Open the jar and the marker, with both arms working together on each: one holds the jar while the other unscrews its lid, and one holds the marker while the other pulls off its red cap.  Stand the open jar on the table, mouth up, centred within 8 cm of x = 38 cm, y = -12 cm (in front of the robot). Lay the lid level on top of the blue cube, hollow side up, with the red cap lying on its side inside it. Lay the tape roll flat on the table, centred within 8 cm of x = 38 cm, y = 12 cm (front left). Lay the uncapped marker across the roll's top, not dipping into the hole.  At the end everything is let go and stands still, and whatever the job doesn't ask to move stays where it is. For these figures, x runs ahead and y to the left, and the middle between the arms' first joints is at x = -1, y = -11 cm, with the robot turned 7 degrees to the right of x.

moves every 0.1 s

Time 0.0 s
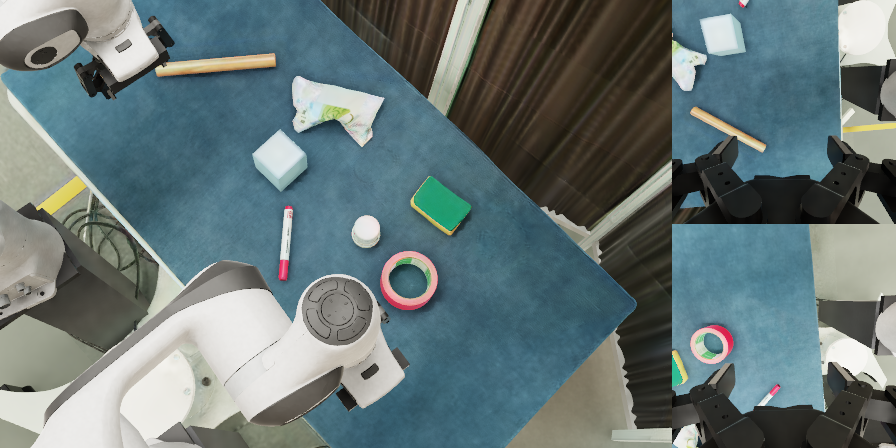C573 R505766285502600501420503441085e407682214 L427766388500600503420502441085e333682313

L511505492
L521511485
L537520475500500500494
L543523472499500500494
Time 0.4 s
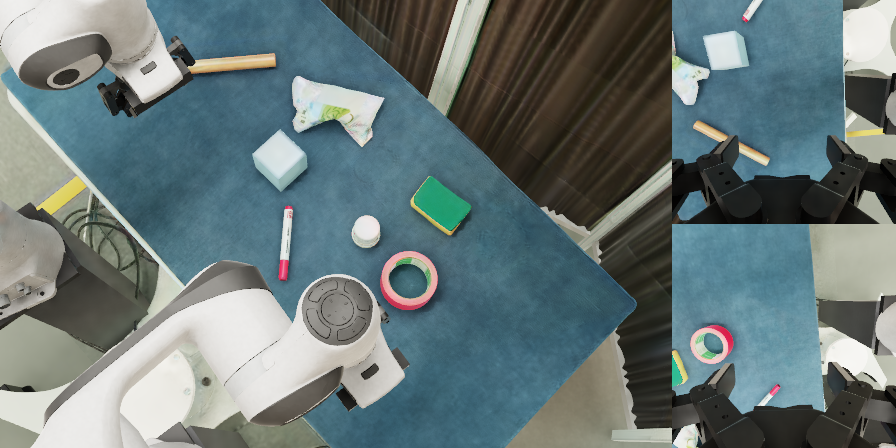C573 R505766285502600501420503441085e407682214 L434770382500600503419502441084e336680316

L547524469499500500492
L546522469
L546522470500499500494
L545522470
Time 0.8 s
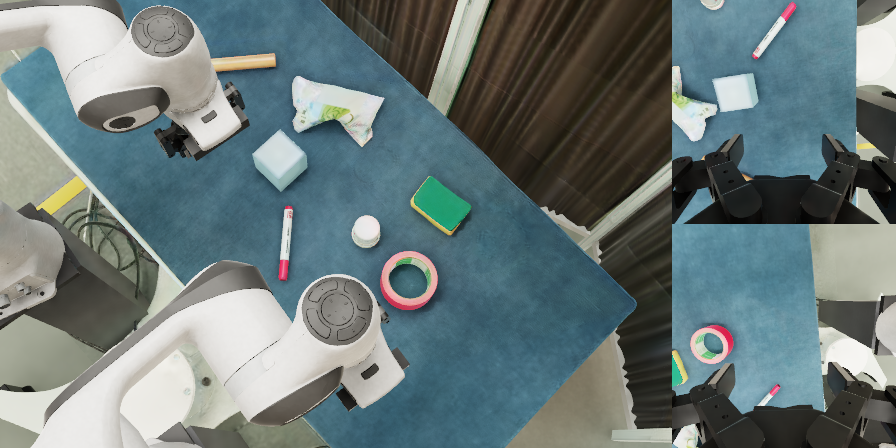C573 R505766285502600501420503441085e407682214 L453779369500600502419501441075e349676323

L546523470499500500493
L546523469
L546523470499499500494
L546522471
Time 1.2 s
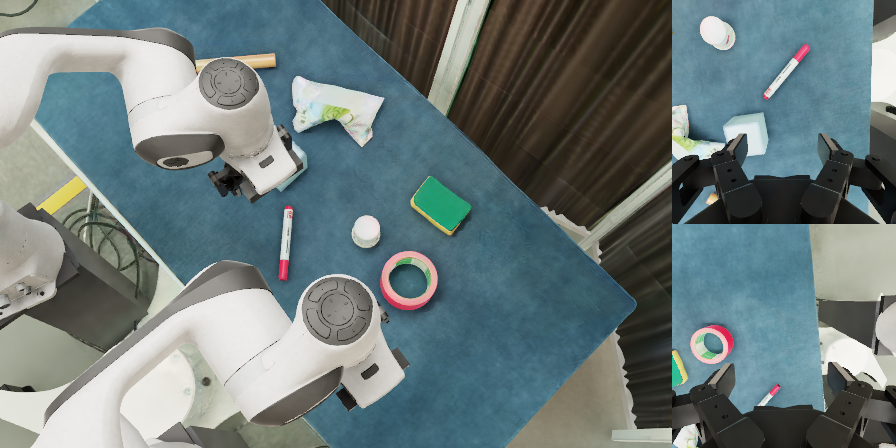C573 R505766285502600501420503441085e407682214 L473790355500600501420500440066e369675332

L546522471500500500494
L546523470
L545523470500500500493
L546523470
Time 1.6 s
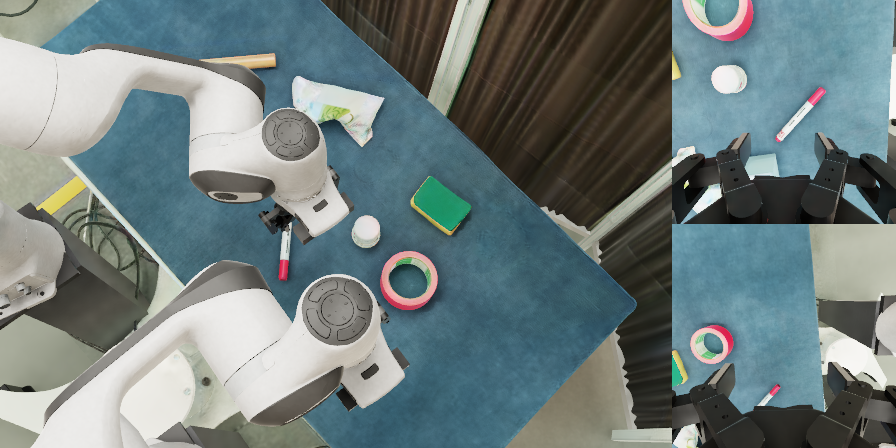C573 R505766285502600501420503441085e407682214 L489798344500600501419500441061e385678339

L546522470500499500492
L546523470
L546523470500500500493
L546523471
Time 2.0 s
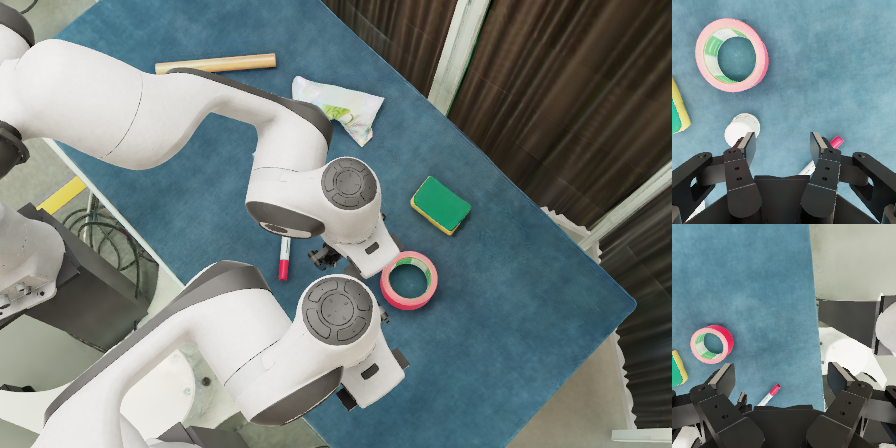C573 R505766285502600501420503441085e407682214 L510809329500600500420500441051e406689344

L543522473500500501494
L540521475
L532520480
L526520484
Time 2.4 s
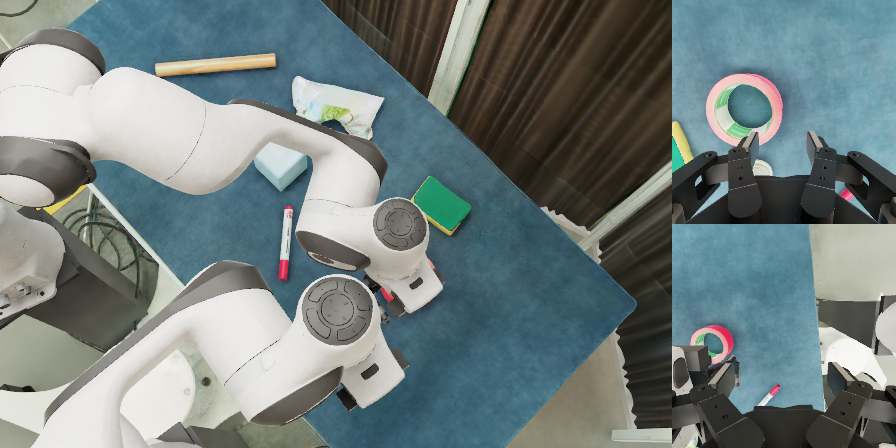C573 R505766285502600501420503441085e407682214 L525818319500600500419500441047e421701343

L515518492
L508516497
L502509500
L502502500
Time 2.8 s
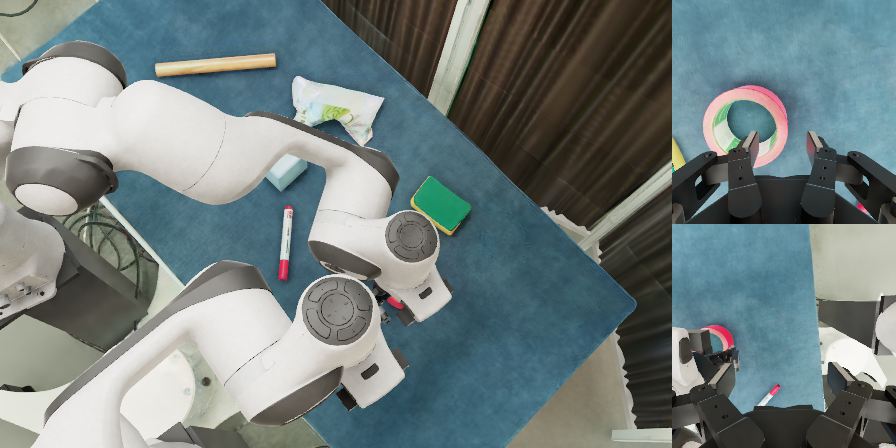C573 R505766285502600501420503441085e407682214 L528823317499600500419500441047e425705342

hold
hold
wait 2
L500510501
L500520501
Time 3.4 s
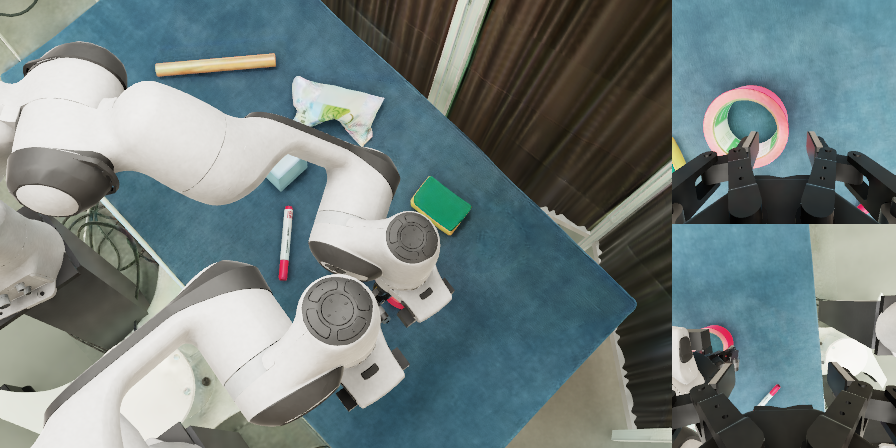C573 R505766285502600501420503441085e407682214 L528823318499600500420500441047e425706342

L501527500500499500493
L502526500500499500493
L502518500500500500493
L502514500
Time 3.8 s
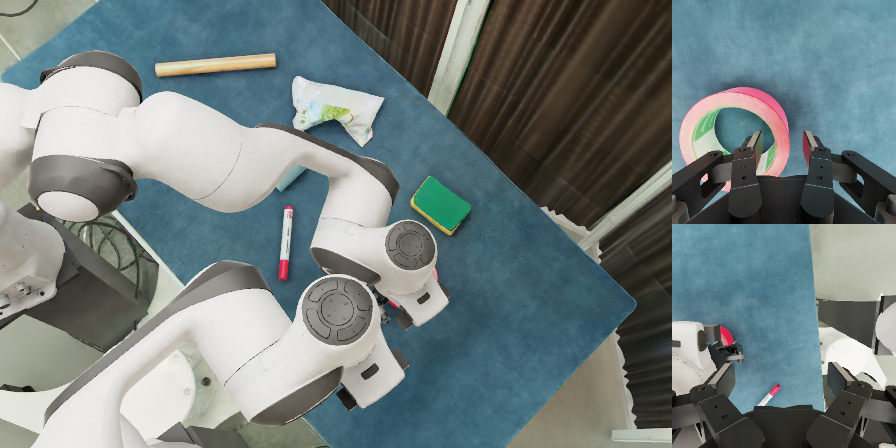C573 R505766285502600501420503441085e407682214 L528834318499600500420499440039e429711342

L501507500500500499460
L501502500500500499462
L501499499500500499463
L500499500500500500472
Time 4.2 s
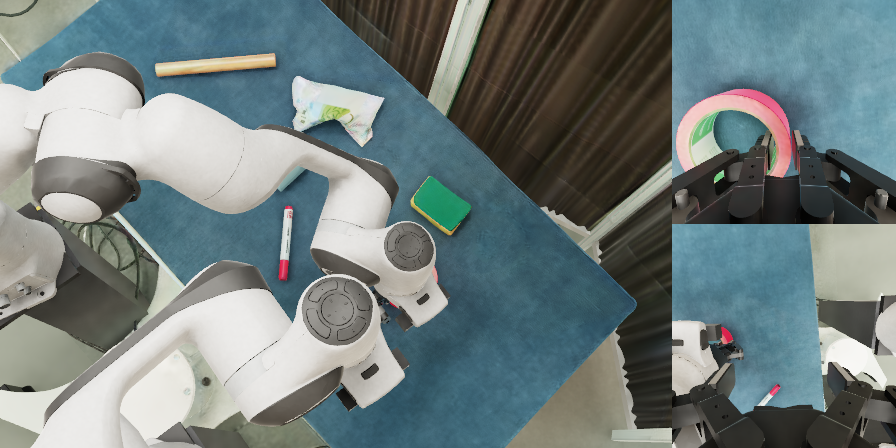C573 R505766285502600501420503441085e407682214 L528835318499600500420500440017e429712342

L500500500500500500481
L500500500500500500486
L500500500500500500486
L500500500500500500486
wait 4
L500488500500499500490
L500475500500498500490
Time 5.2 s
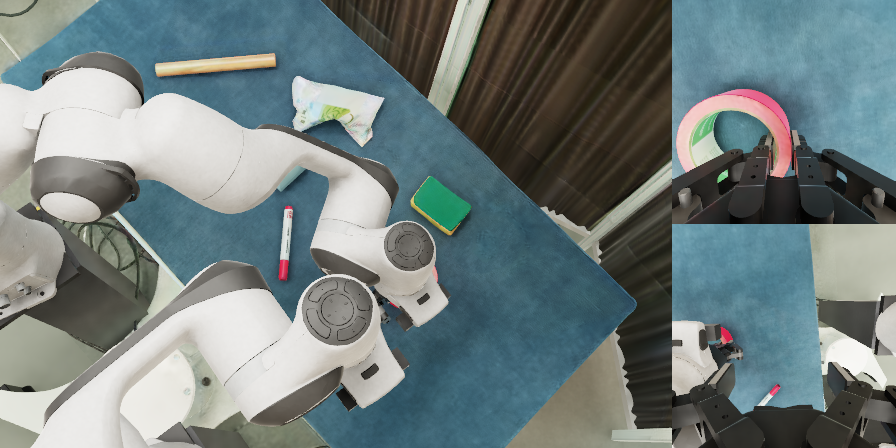C573 R505766285502600501420503441085e407682214 L528835318499600500420500440014e429711342

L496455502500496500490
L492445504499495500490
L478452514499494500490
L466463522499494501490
